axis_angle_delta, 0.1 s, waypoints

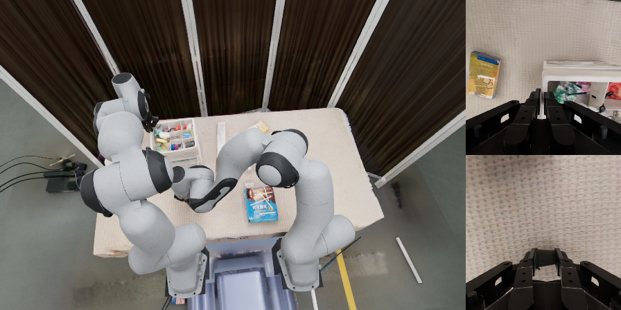R 261 231 34, 2 0 -100, -10 -99 0, 25. L 554 402 241, 1 1 -100, 12 -99 -1, 5. Camera -147 25 1226, 48 -1 -88, -5 -100 -2

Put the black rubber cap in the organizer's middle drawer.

right position: 2.1 0.8 5.4; rotation: 0.10 -0.49 0.87 1.3; gripper: 0.0
left position: 0.0 -0.4 -0.8; rotation: -0.64 0.55 0.54 0.9; gripper: 0.0
